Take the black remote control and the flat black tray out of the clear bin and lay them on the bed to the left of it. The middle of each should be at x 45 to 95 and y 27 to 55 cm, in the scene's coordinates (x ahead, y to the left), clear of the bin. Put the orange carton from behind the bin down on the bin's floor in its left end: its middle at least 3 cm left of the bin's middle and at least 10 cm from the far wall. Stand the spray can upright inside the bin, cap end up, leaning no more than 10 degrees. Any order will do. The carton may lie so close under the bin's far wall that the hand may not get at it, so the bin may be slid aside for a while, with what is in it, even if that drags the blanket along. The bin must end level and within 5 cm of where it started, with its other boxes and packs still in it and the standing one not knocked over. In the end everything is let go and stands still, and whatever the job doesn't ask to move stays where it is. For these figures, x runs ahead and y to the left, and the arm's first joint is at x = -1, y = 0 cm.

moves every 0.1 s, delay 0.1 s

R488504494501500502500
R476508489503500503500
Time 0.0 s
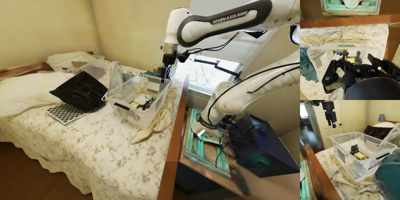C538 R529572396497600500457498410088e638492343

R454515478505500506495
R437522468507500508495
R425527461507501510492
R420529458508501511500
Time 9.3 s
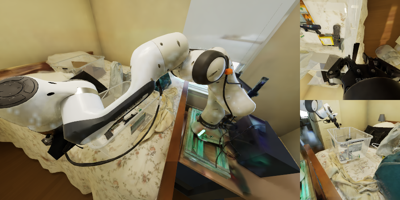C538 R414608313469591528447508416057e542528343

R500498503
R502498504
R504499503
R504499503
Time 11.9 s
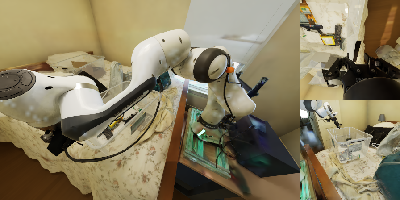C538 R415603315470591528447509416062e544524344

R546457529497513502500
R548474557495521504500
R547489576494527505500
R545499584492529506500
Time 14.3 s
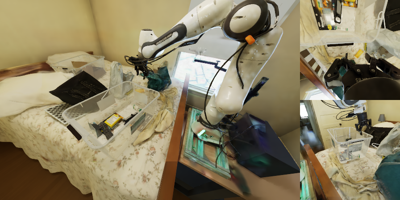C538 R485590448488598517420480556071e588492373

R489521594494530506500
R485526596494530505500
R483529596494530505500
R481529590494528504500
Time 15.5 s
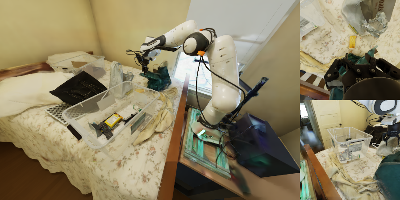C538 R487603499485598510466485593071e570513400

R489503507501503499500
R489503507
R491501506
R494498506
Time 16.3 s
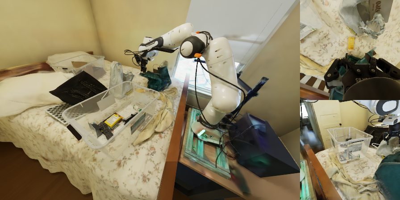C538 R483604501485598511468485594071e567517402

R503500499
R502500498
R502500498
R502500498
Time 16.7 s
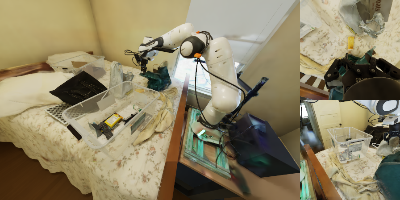C538 R484604502486598512468484593071e567517402

R502500498
R502500498
R502500498
R502500498
R502500498
R501500498
R501499498
R501498498
R501498498
R500498499
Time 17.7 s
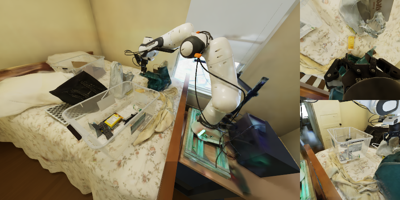C538 R484604501486598511468485594071e567517402

hold
hold
hold
hold
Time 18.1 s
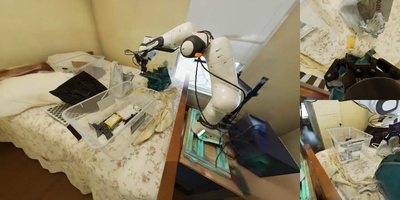C538 R484604501486598511468485594071e568516401

hold
R499513501500500502500
R498525501
R496542502500501504500
R493554504500501506500
R489563506500502507500
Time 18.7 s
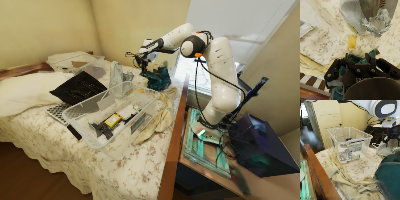C538 R486610500486598511469485594071e567517402

R488567507499502508500
R488568509499501508500
R488566510500501508500
R489559511500500508500
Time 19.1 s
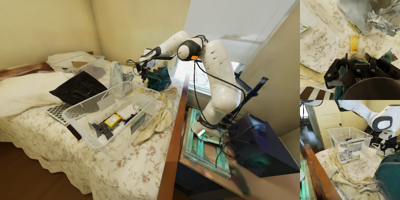C538 R484628499483598511472485595071e565522405

R489553510500500508500
R490540510500499507500
R490530510501499506500
R491517510501499505500
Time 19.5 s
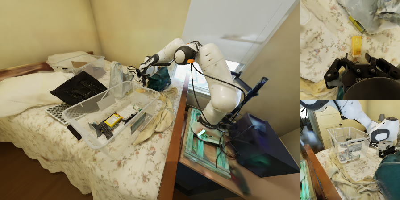C538 R484643500480597510474485595071e563529408

R490509510501499505500
R490504510501499505500
R490503510501499505500
R491503509500499505500
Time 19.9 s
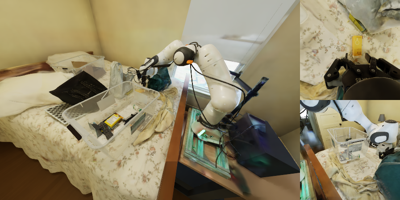C538 R484646500480597511474484595071e562530409

R491504509500499504500
R493504509500499504500
R495504508
R496504505
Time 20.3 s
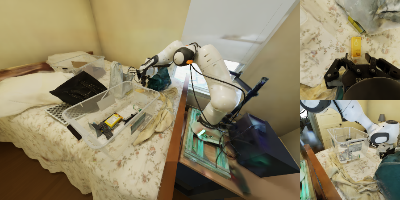C538 R482646501476597510474483595071e562531410

R497502502
R498500500
R499499499
hold
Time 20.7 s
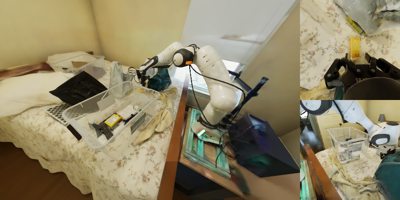C538 R481647502475596510474483595071e562533411

hold
R501499499
R501499499
R501499499
R501499499
R501499499
R501499499
R500509501
R498519503
R495531507
R492539510
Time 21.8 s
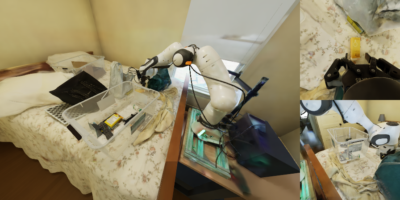C538 R481648502475596510474483595071e562534411

R491536511
R490533512
R490528512501500501500
R491523512
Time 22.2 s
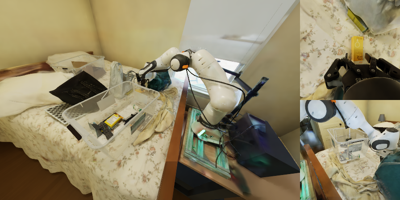C538 R480658503476597509473484595071e560542413

R492517511
R493514509
R494512508
R495512507
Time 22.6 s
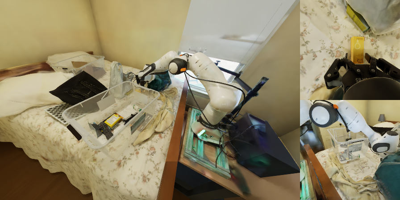C538 R479663504476597510473484595071e559547415

R495512507
R496511506
R496511506
R497511505
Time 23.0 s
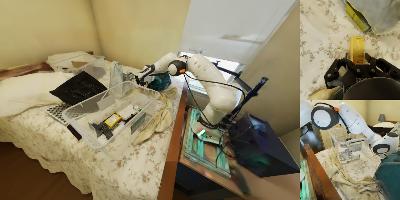C538 R478665505476597510473483595071e558550415

R497509505500501501495
R498506504500501501495
R498504504
R498503504
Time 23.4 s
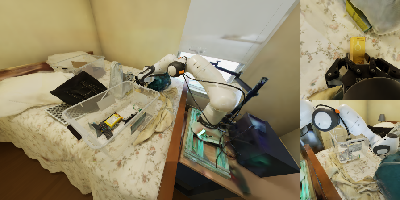C538 R477667505476597510473483595066e558552415

R498503504
R499503504
R499503503
R500503502
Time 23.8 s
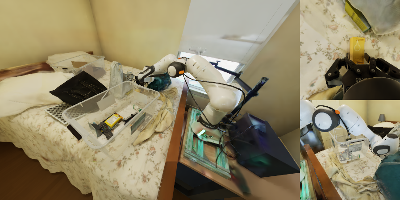C538 R477667506476596510473483595066e558552416

R500501502
hold
R500499500500500500460
R500499499500500500460
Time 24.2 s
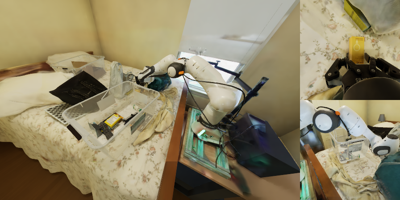C538 R477668507475596511473483595064e558553416

R500499498500500500460
R500500498500500500460
R500500498500500500460
R500500498500500499460
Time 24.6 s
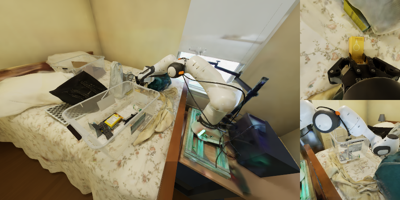C538 R477668507475596511474483595045e558553416

R500500498500500499460
hold
hold
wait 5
R503500500
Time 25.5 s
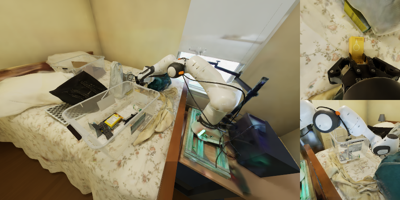C538 R476668506475596511473483595045e558553416

R504500502
R505500502
R505500502
R505500502
R504500502
R504500501
R502500500
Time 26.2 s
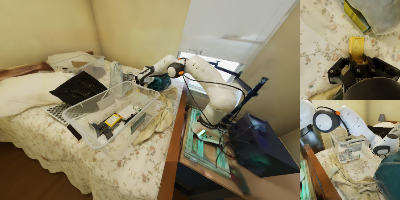C538 R477668507476596511474483595045e558553416

R501501499
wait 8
R504488496
R506475493
R510455489
R511435485
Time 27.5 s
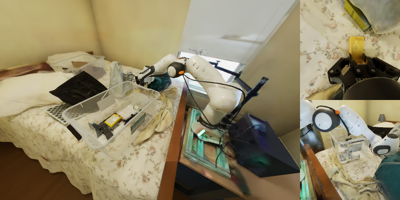C538 R478667506477597511473483595045e558551415

R511418479
R513409473
R514405467
R515404462
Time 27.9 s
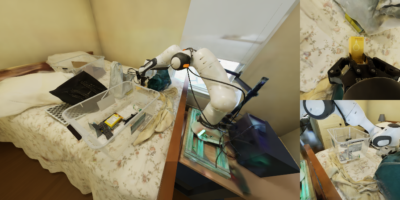C538 R481647504477597511474483595045e561536411

R515406457500498501490
R514407452500497501490
R512412446499490500490
R510415441498484499490
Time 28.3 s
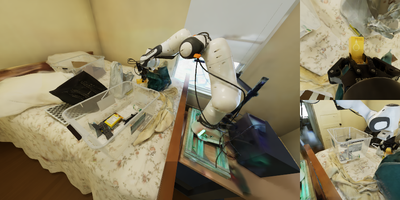C538 R484621495477597509471484594045e568516401

R506422434498477498490
R502427429498473498490
R494442421498471499490
R488454415498470499490
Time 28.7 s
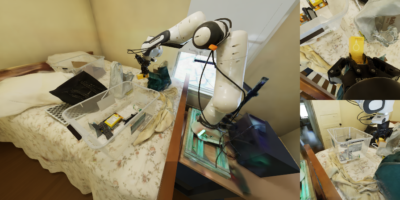C538 R487600477481598501452490587045e576503390

R482470411498470499490
R478482409498471499490
R476490410498471499490
R475493411498471500490
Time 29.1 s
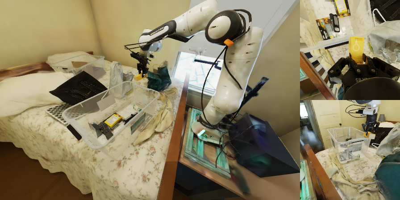C538 R483592451486599491430497572045e581497381

R475493412498471500490
R475492413498471500490
R475491414498472500490
R474490414497472501490
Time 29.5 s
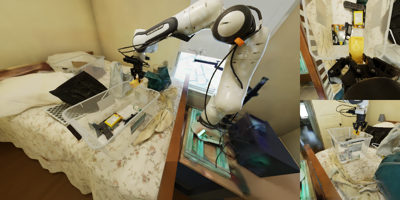C538 R477592424494599484414503551045e581495375

R474492414497472501490
R473493414497471501490
R472501416496470500490
R471509417496470500490
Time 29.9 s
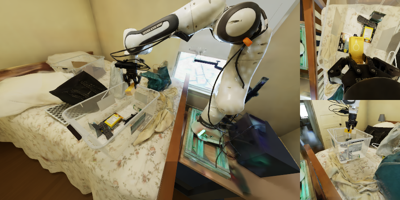C538 R472593397503598480404508526044e579495370

R468523423495469500490
R464536428495469500490
R463550435494470499490
R462559441494471499490
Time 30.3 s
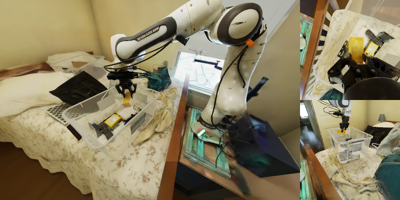C538 R469600373513597479401513498044e573497367

R461565446493471500490
R459569448493472501490
R460572456494476502490
R461575462494481503490
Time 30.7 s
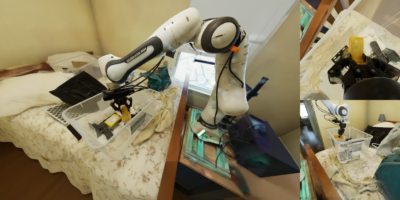C538 R466620357525595480406519471044e560507367

R465574473495487505490
R468572482496492506490
R471564489496496506490
R473557492497497507490
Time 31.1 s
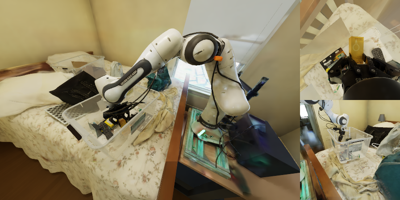C538 R464640350530594481411520460044e549517367

R474547493497498507490
R474541493498498507490
R475532493498498507490
R475526493498498507490
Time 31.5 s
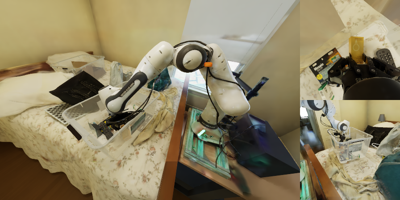C538 R464656349530593480411520459044e543526368

R475519494498498507490
R475516495499498507490
R475513495499498507490
R476512495499498506490
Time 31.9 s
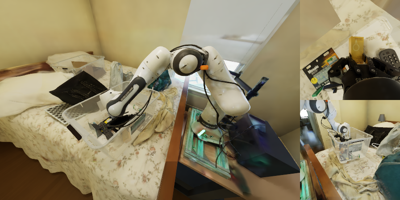C538 R463663349530593480411520459044e541530368

R476509495499498506490
R476507496499498507490
R477506496499498507527
R477505497499498507527
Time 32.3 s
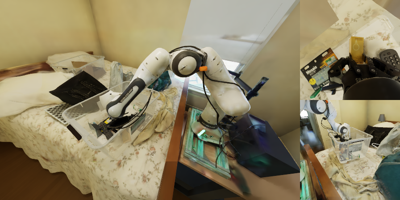C538 R463665348530593480411520459044e540531367

R478505496498498507527
R478504496498498506520
R481503495498499505511
R487502496499500503500
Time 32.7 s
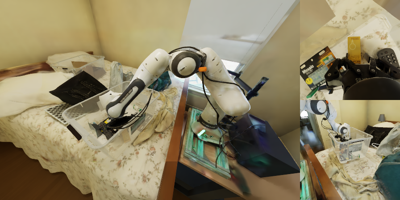C538 R460665349527594480411517458069e539532367

R492501496
R497500497
R500499498
R501499499
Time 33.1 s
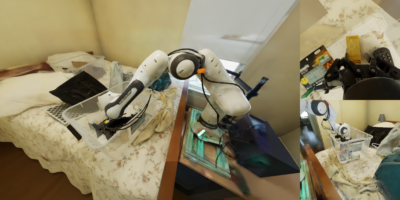C538 R457666348525595480411514457071e538534367

R502499500
R502499500
R502499500
R502499500
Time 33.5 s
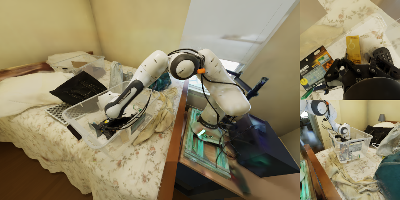C538 R457666348525595479410514458071e539533366

R502499500
R502499500
R502499500
R502499500
R502499500
R502499500
R502499500
R502499500
R502499500
R502499500
R502499500
R502499500
R502485500
R501472500
R502447502500499500500
R505426505
R509412514501496503500
R514406522502493505500
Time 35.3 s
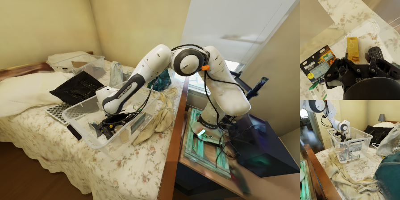C538 R455654348523595480411513457070e542527366

R519407529503490506500
R523410533503489507500
R524413535504488507500
R524415536505488507500
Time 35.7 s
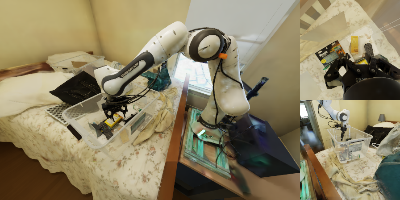C538 R456627357517597484413506450070e554512366

R526420541505487508500
R527424546506486508500
R533436557506486509500
R538445565507486509500
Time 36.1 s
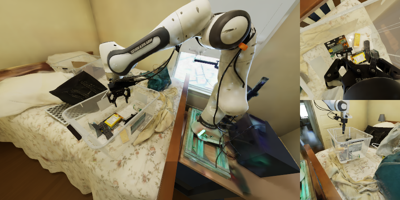C538 R459606366509599487419500442070e567501366

R545462574507486509500
R547474578507486509500
R547488579507487510500
R546497578507487510500
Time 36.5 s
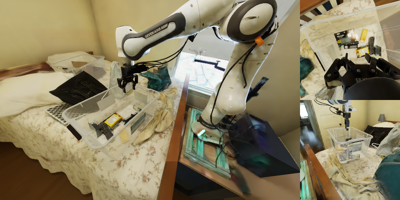C538 R471591390501600493428496431070e583492366

R545503576506487510500
R544504575506488511500
R540502568505489510500
R536501562504489510500
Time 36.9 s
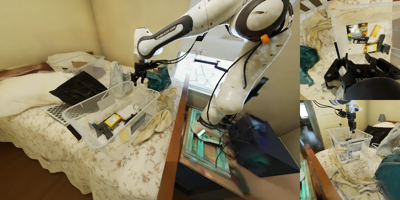C538 R483591412493600497436494423070e592489366

R526499546504491508500
R516498532503493506500
R506497516503495504500
R499496506502497503500
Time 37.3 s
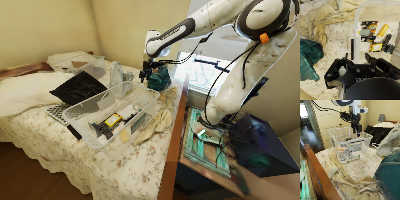C538 R494593430486599499443491418070e597488367

R496496502502498502500
R496496501502498502500
R496496501502498502500
R496496501502499502500
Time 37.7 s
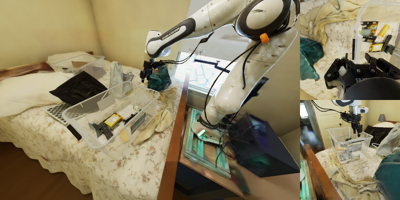C538 R495593430485599499444491417070e597488367

R496497500
R497498500
R498499500
hold
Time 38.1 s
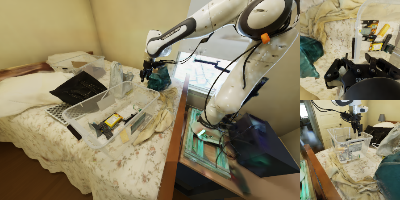C538 R494592431484599500445491417070e597488366

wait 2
R499511501500500500492
R497522501500500500492
R495532501500500500489
R492540502500500500495
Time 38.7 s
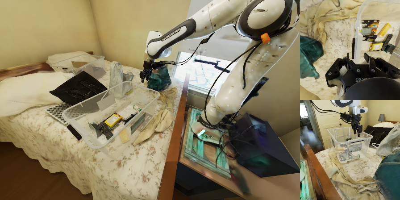C538 R494594430483599501445491417062e597488367

R490540502499500499493
R490537503
R490528503
R491521503
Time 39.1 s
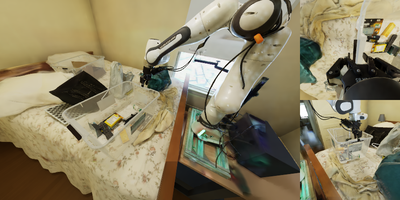C538 R493603430484599501445492417054e593489369

R492513502499500500460
R493507501499500500460
R493504501499500500460
R493504501499500500460
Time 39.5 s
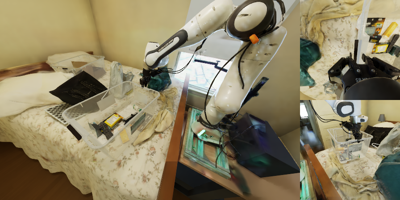C538 R492607431484599501445492417038e591490371

R493504501499500500468
R494504502500500500474
R494504502500500500474
R494504502500500500474
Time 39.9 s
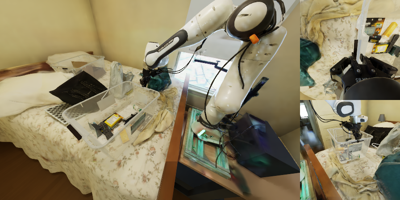C538 R492607431484599501445492417027e591490371

R494504502
R494503502
R494504502
R494504502
R494503502
R494503502
R494504502
R494504502
R495504501
R496503501
R497503500
R497503500
